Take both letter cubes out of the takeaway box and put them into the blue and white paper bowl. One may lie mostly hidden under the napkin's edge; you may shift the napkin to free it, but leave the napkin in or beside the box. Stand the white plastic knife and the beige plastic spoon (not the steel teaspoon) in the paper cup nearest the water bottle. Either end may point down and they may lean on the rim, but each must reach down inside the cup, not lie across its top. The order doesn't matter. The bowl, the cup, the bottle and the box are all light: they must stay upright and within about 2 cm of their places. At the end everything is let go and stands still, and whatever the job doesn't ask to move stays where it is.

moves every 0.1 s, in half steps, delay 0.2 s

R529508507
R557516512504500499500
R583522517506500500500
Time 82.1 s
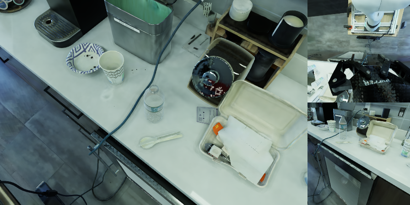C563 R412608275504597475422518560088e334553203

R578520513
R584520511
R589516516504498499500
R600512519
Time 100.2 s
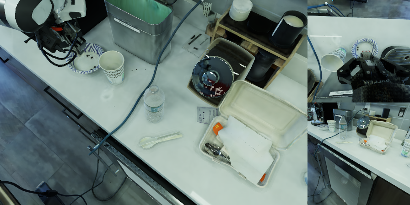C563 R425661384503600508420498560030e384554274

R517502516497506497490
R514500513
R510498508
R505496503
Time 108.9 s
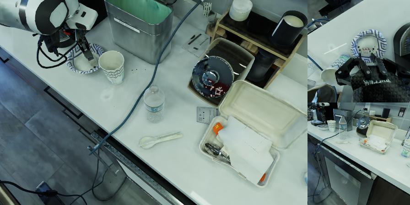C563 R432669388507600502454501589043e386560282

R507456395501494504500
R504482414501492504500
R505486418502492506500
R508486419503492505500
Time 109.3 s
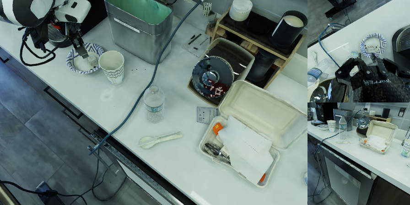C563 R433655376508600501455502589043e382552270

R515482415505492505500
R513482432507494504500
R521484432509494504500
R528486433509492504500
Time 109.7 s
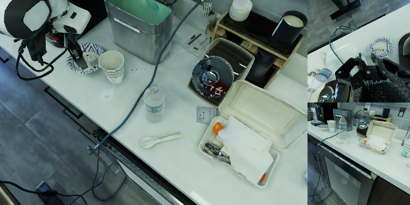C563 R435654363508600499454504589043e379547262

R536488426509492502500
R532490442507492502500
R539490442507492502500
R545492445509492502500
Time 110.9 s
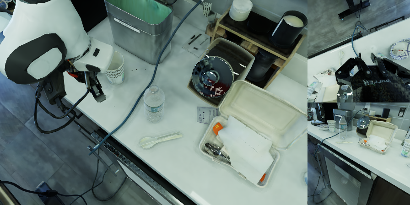C563 R454651332507600500450504587043e376543247

R571500454508492500500
R561500463508494500500
R565502464508494500500
R569504465508492500500
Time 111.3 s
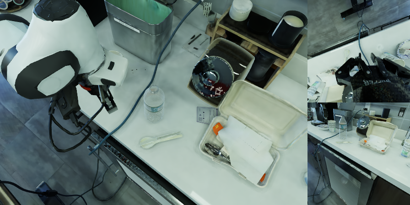C563 R464651322507600500449503586043e377543245

R579504463508492500500
R571506473506492500500
R581508477506492498500
R592510482506492498500
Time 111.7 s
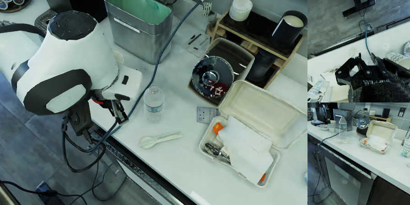C563 R471651313506600501448502586043e379543244

R605512481506492498500
R594512488506494498500
R601516490504494499505
R606516493504492499505
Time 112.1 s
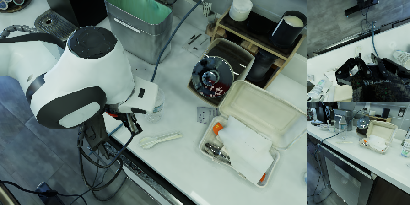C563 R479652308506600502447502585043e381544245

R616518492504492499500
R603516498504492499500
R607520499504492499506
R610522502504492501506
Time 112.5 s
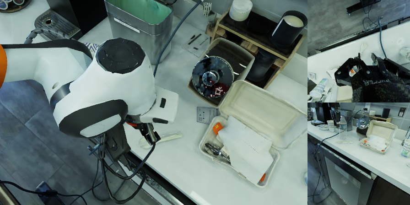C563 R492654303507600502446502584048e388546249

R618524502504492501505
R602520504504492501500
R605524507502492501505
R608524511502492501505
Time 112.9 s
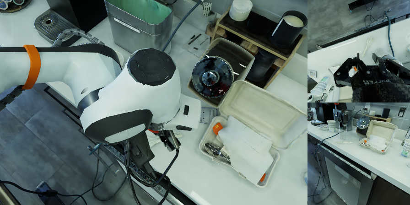C563 R504656301507600503445501584054e395550253

R618526510502492501500
R604524510502492501500
R608528509504492501505
R610530510504492501505
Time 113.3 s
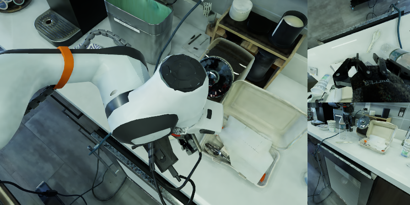C563 R514658300508600503444502583059e402554257

R617530511504492501500
R601526513505492503500
R595528514505492503500
R587526516505492503500
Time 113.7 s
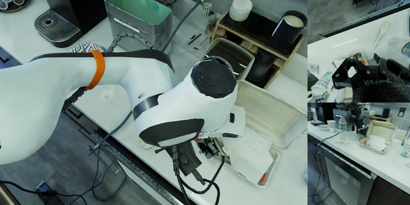C563 R526660299508600502444502583064e411561260

R581524518506492500500
R575522517506492500500
R566522516507492502500
R550518516507492502500
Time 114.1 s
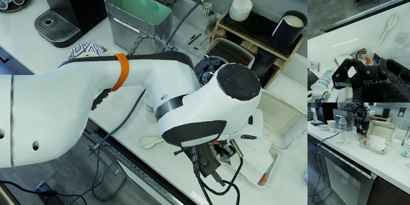C563 R535662298508600502443503582064e418568262

R545518515507492502506
R541516516509492502506
R541516516509492502505
R541518514508494500500
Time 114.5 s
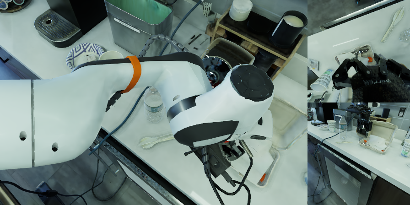C563 R540663298507600501443503582070e422573263

R540518512506494500500
R538518513507494502500
R532516512507494502500
R528516513509494502500
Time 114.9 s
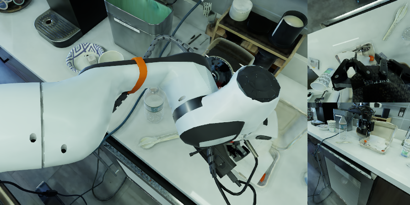C563 R542664298508600501442503582070e424575263

R524516514509494502500
R520514513509494502500
R518514514509492502500
R518512512509492502500
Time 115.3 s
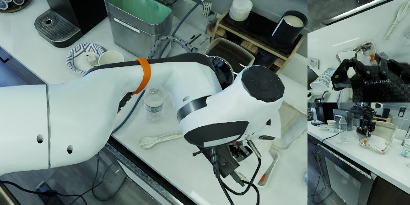C563 R544664298507600501443503582070e426577263

R517510510506494500500
R516506506
R510500506
R503496505
